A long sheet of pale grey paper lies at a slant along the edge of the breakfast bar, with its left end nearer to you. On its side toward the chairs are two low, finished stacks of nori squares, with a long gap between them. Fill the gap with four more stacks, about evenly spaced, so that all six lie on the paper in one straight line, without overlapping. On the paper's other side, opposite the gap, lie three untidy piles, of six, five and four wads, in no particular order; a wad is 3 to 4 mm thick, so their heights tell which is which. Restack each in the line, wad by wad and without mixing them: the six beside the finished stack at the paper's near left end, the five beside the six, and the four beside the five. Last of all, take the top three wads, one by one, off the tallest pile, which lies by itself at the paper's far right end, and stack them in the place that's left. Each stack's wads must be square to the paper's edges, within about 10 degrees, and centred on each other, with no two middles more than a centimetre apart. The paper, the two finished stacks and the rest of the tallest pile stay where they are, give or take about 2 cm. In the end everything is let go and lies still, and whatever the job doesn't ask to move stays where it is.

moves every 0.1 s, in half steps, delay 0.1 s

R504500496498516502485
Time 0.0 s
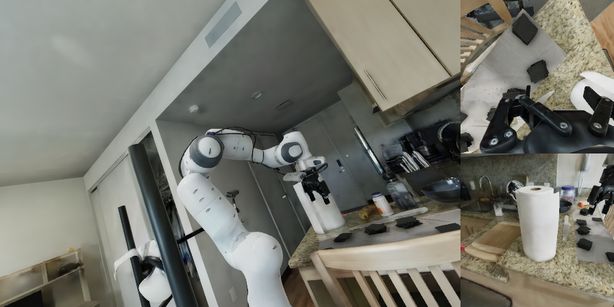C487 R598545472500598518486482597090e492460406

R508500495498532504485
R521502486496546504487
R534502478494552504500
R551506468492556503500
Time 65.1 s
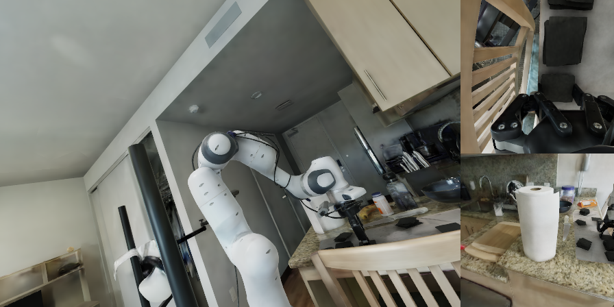C487 R605586436501600500554500584054e505460410

R498500500500500502521
R498500498500500502521
R498492498500500502520
R498484498500500502510
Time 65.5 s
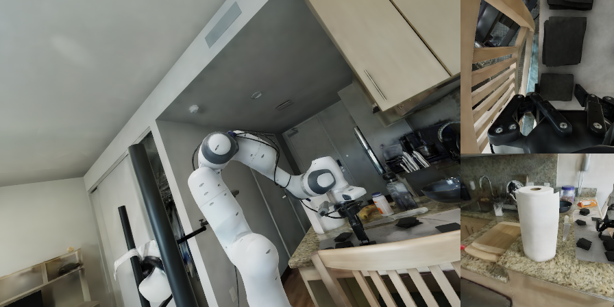C487 R605586436500600500554500584069e505460410

R510466499500506502500
R522450500500514500500
R548448502500518500500
R568454501500522500500
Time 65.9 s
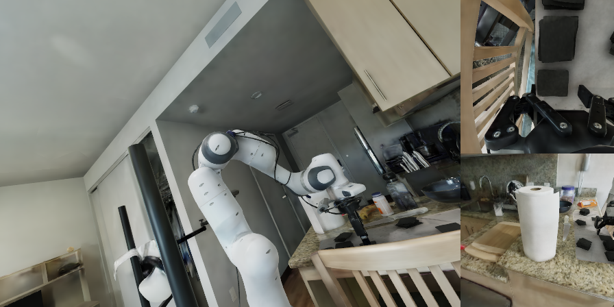C487 R606583437500600500555500583074e505460410

R568468497500520502500
R580486498498520502500
R588500499498520504500
R598506499498520504500
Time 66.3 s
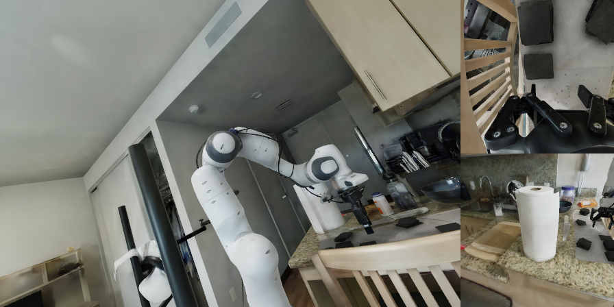C487 R617576438501600501562498579074e510460411

R604508500498520504500
R608508498498520504500
R608506498498520504500
R608506498498522504500
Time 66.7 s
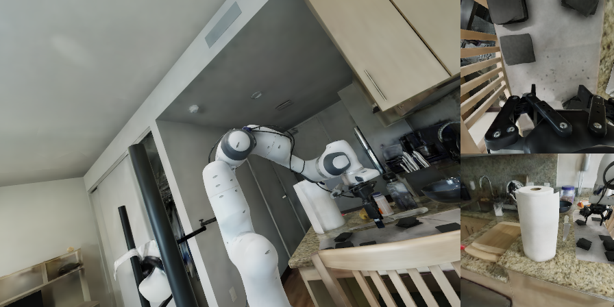C487 R630577439501600501567498574074e523463413

R602508500498522502500
R590508499498520502500
R574512498496520502500
R560512497496520504500
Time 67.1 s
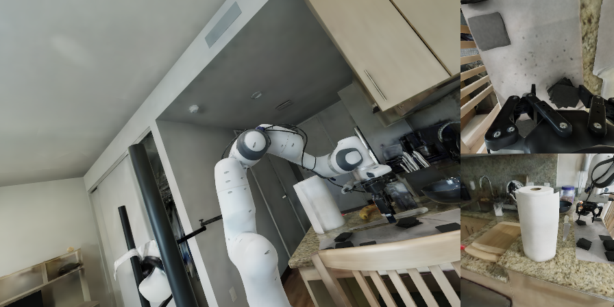C487 R643577441501600501572498569074e533466415

R551512494496518502500
R543510493496516502500
R529506490496512502500
R519506489496514502500
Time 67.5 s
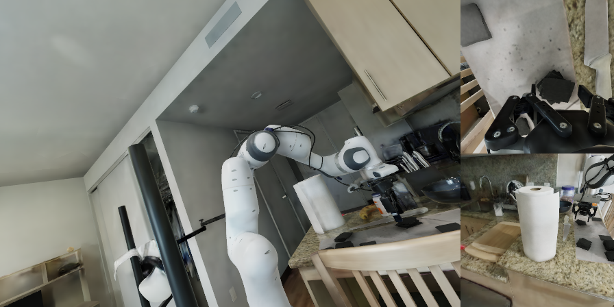C487 R651580442500600501577499564074e541470417

R513508489498516502500
R511512489498516502500
R509512491498516500500
R507512490498512500500
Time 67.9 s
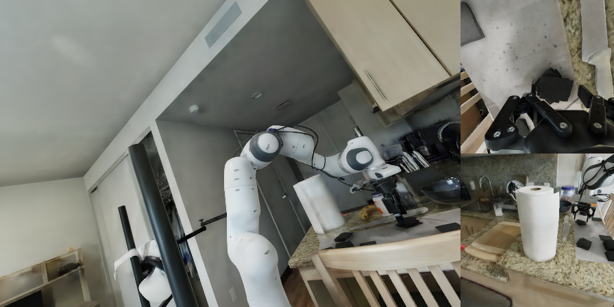C487 R652582441500600501580500560074e543471417

R507512492498510500500
R507508492498508498500
R509504493498508498500
R509500493498506498500
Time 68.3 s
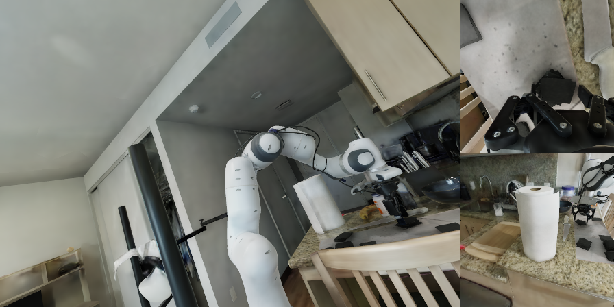C487 R652583441499600501581501559074e544472418

R511498493498506498500
R508498495498506498500
R509498493498506498500
R506500494
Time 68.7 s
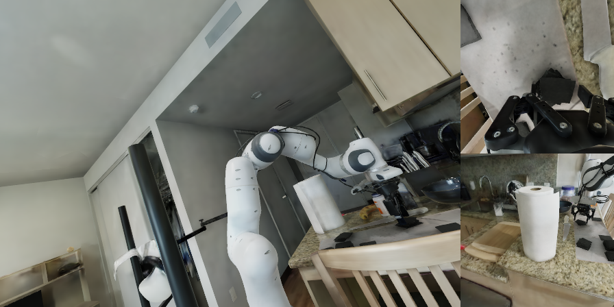C487 R653583441499600501582501558074e544472418

R504500496
hold
hold
hold
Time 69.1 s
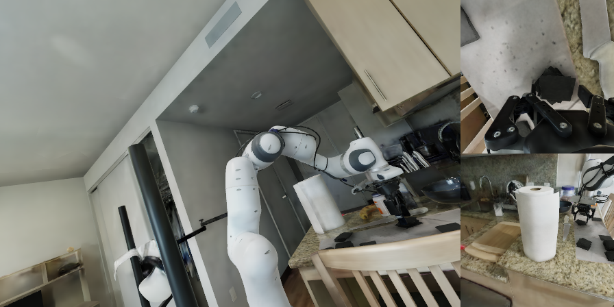C487 R653583440499600501583500556074e545472417

hold
hold
hold
hold
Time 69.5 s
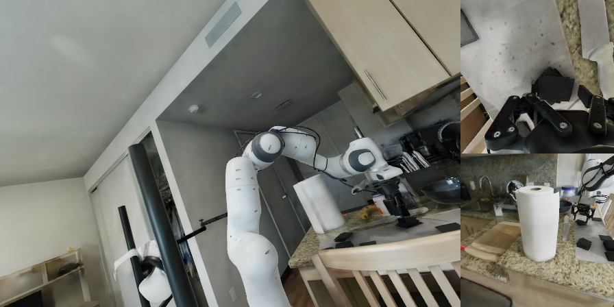C487 R653583441499600501583500556074e545472418

hold
hold
hold
hold
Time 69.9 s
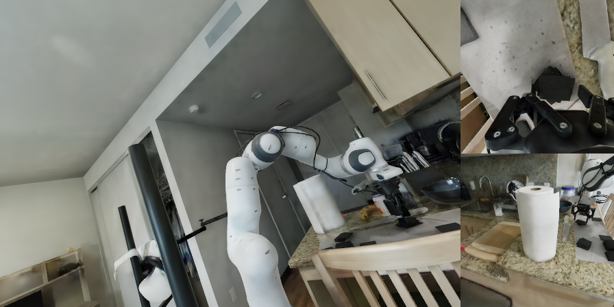C487 R653583440499600500583500556074e545472418

R500500500500500500469
R500500500500500500469
R500500500500500500472
R500500500500500500483
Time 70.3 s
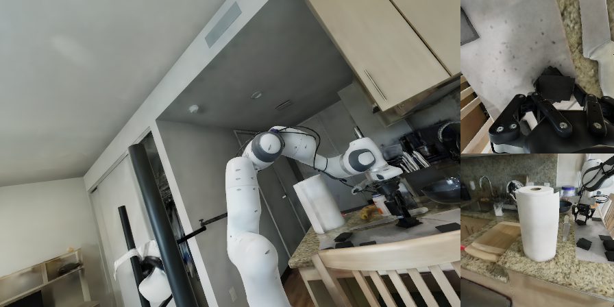C487 R653583440499600500583500556056e545472418

R500500500500500500492
R498500500500500500492
R498492500500500500492
R498484500
R484470499500492500490
R470454498500484500490
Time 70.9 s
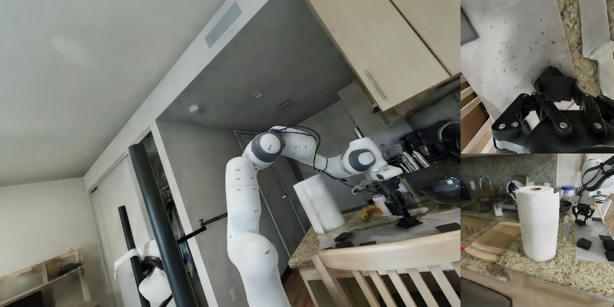C487 R654583440500600500583500556052e544472418

R438452493500478500490
R408454491500476502490
R401462488500478502490
R387472487500478502490
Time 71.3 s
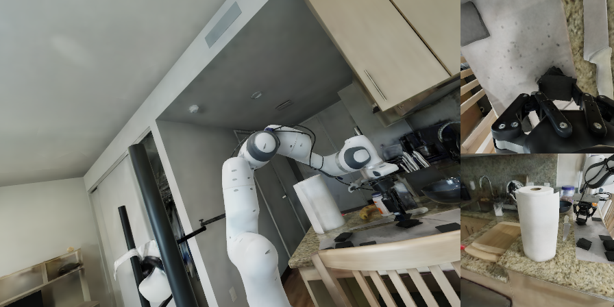C487 R650579440501600500578500562052e540469417

R381480487502478502490
R378486489502478502490
R377490489502478500490
R374490491502478498490
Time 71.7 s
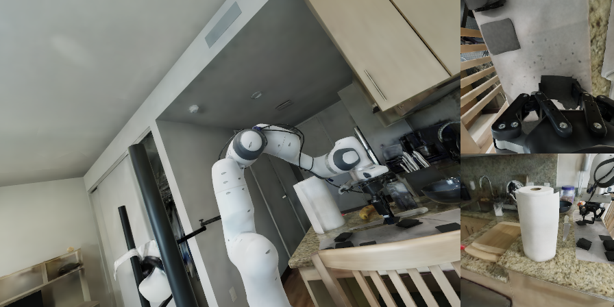C487 R637577438499600499573501569052e529465415

R376490491502478498490
R377494489502476498490
R380498489502476496490
R392500490502478496490
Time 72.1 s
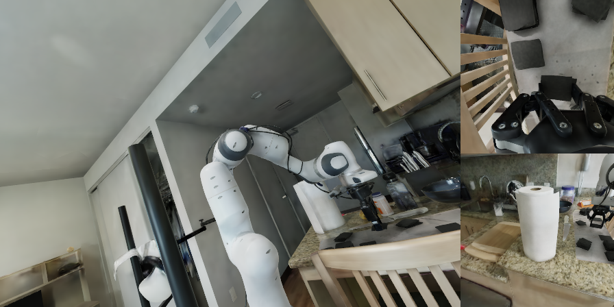C487 R622577437498600499566502575052e517461412

R406508493502478496490
R420512494502480496490
R434516495502480496490
R446514496502484498490
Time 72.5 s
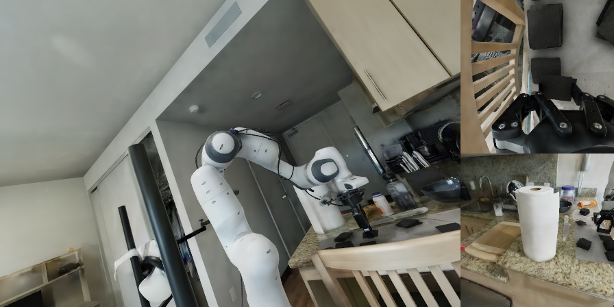C487 R612579436499600499561501580052e508460410

R460514497502484498490
R472512498502484498490
R480514500502482498490
R482514501502482498490
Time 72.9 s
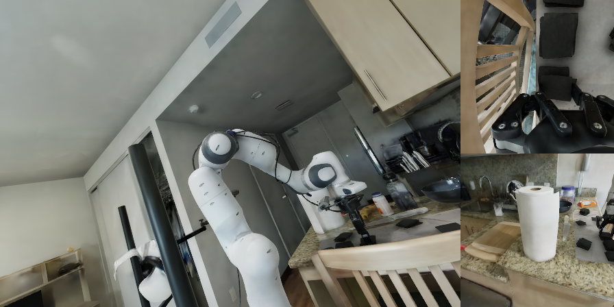C487 R607582436499600499555501584052e505460409

R484510501502486498490
R486512499502490498490
R488512499502494498490
R490510499
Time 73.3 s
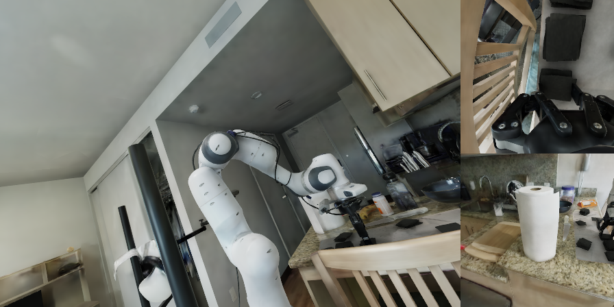C487 R606584436500600499551501586052e505460409

R492506499
R492504499
R492502499
R492502499
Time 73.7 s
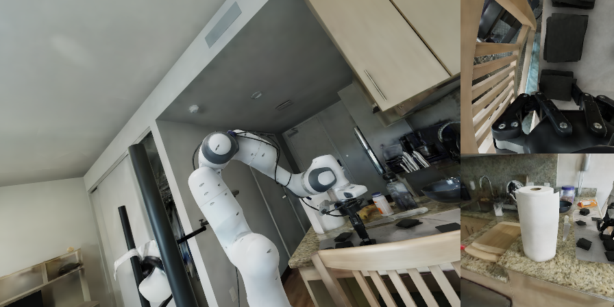C487 R606585435500600500551500586052e505460409

R492502499
R494500502
R494500502
R496498502
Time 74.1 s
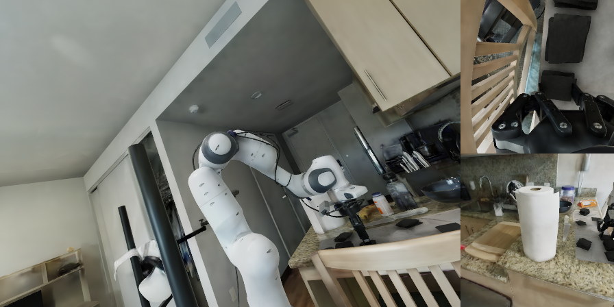C487 R605585435500600500549500587052e505460409

R496498502
R496498502
R496498502
R496498500
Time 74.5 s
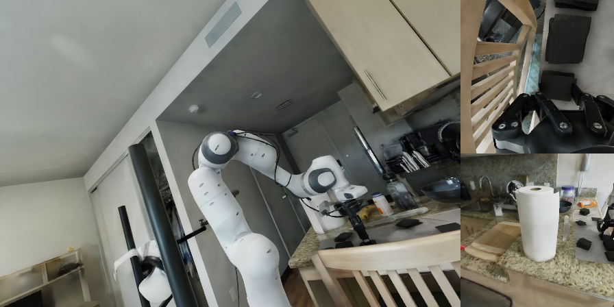C487 R605585436500600500549500587052e505460409

hold
hold
hold
hold
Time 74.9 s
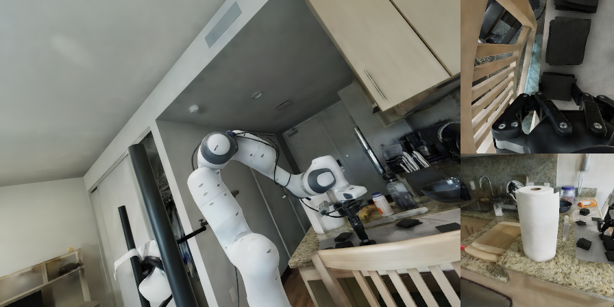C487 R604585436500600500549500587052e505460409

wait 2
R502498498500500500523
R502498500500500500523
R502490500500500500523
R502482500500498500513
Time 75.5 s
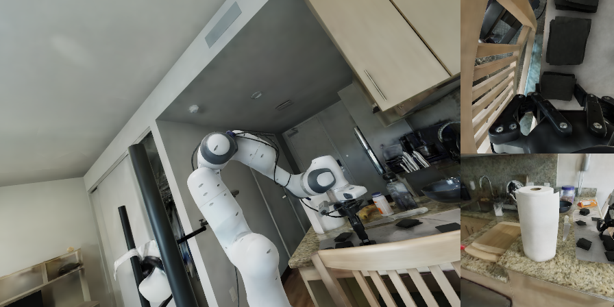C487 R605585435500600500549500587067e504460409

R516468501500510502500
R528454502500522502500
R554454504498530504500
R576462508498534504500
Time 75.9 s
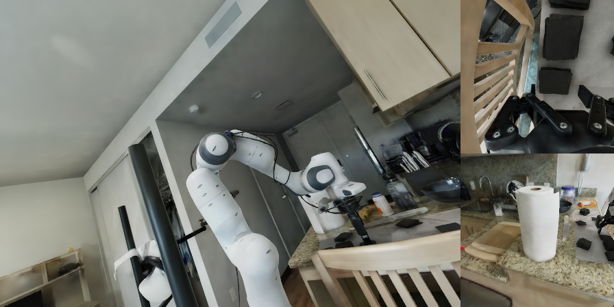C487 R607581435502600501553498585075e504460409

R573476510498530506500
R585496510497530508500
R595510511497530508500
R603516512497530508500
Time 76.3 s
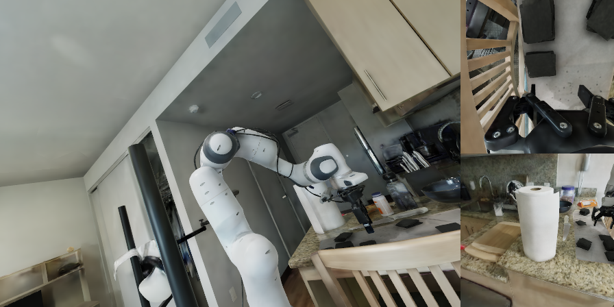C487 R617575436503600501564497577075e508460410

R609518512497530508500
R611518512497530510500
R613516513497530510500
R613520513497532510500
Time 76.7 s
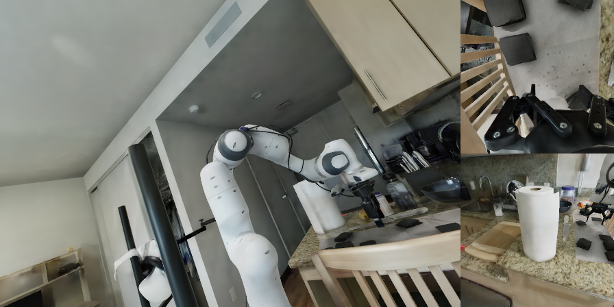C487 R630575438503600502573496568075e520462413

R607522512497532508500
R596526509497530508500
R580530508495530508500
R566532505495528508500
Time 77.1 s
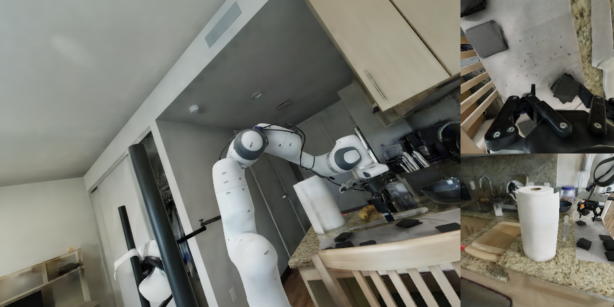C487 R644576439503600502582497557075e532466415

R554532502495526508500
R544530499495524508500
R534530499496524506500
R524530500496524506500
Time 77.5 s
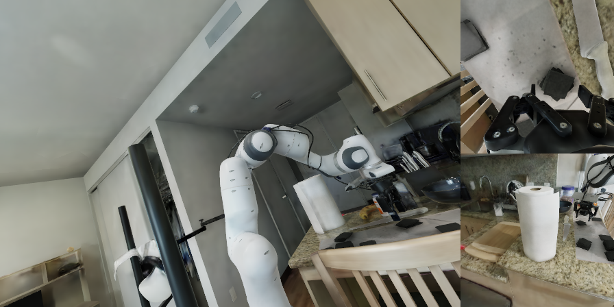C487 R650578440502600502588497548075e539469416

R518532499496526506500
R514530501496524506500
R512530501496518506500
R512530501496512504500
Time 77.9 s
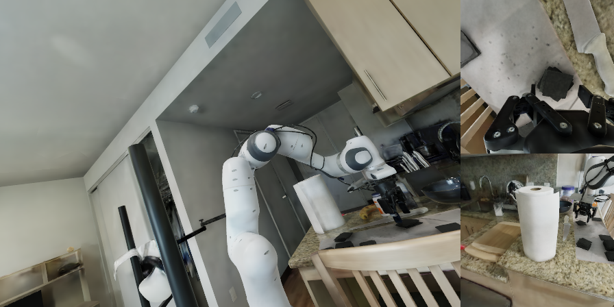C487 R652581440501600501592498539075e541470417

R512526501496508504500
R512522503496506504500
R512520503496504502500
R512518503
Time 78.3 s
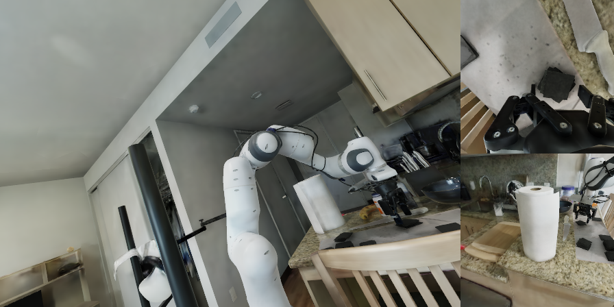C487 R652582440501600501593499537075e542471417

R512518503
R512518503
R512516503
R510512503
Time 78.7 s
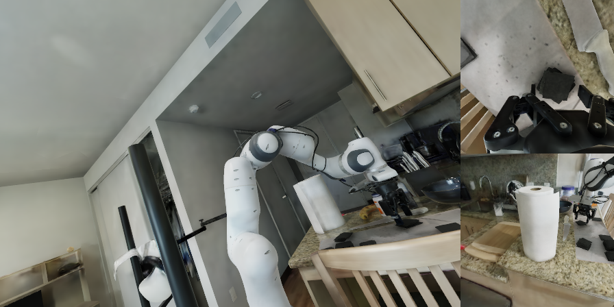C487 R652583440500600501593499537075e543471417

R506506500
hold
R498496496
R496494496
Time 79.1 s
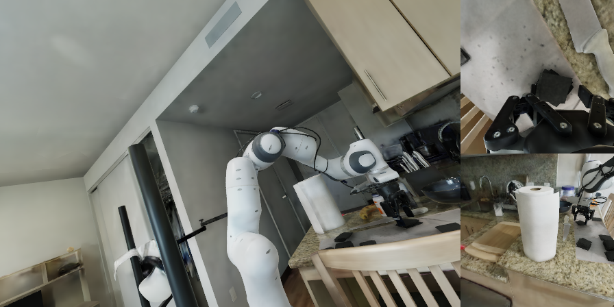C487 R654585441500600500593500536075e545473418

R496496496
R494496496
R494496496
R494496498
R494496498
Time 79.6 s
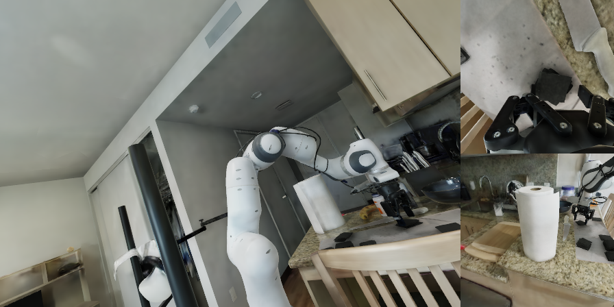C487 R654585440500600500593500536075e545473418

R494496498
R494496498500516502500
R494496500502532500500
R496498500502528500466
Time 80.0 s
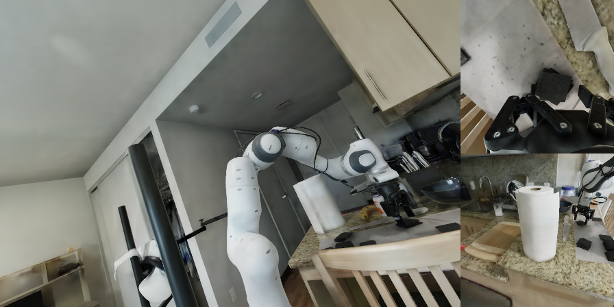C487 R654585440500600499595500532075e545473418

R496498502502518500465
R496500504502508500468
R496500504502504500479
R496500506502502500489
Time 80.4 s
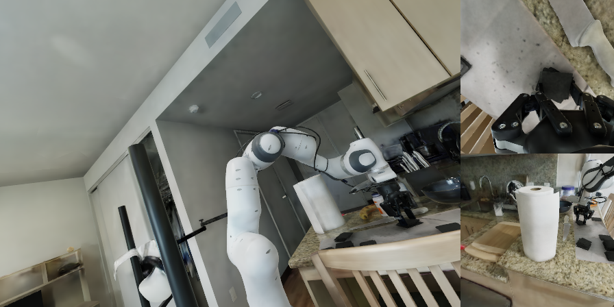C487 R654584439500600499597500524050e545472418

R496504506502502500492
R496496506502502500492
R496488504502500500492
R486470503502488500490
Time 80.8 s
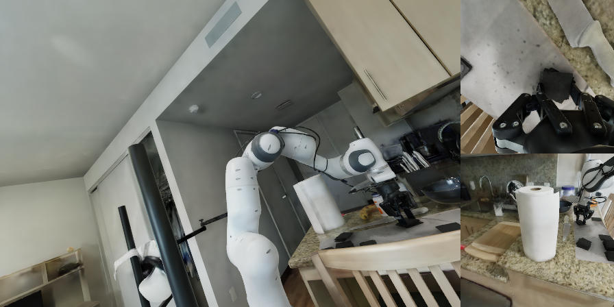C487 R654584440500600499597500523048e545472418

R474454500502476500490
R446450498502466500490
R420454494502460500490
R418466494502466500490
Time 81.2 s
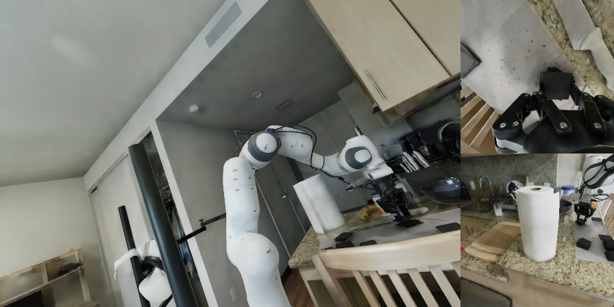C487 R651579440500600499595500532048e541470418

R406480493502468500490
R400488494500468500490
R398494494500466500490
R396496494500466498490
